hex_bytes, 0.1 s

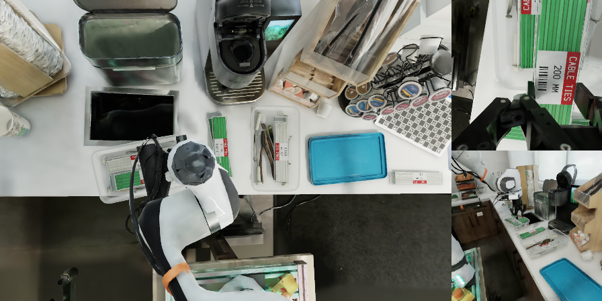R 10 779 15, -2 100 3, -20 -3 98, 48. Camera 891, 16 98 6, 99 -16 0

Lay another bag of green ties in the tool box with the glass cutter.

8B28337FF7FA80C7EDE83
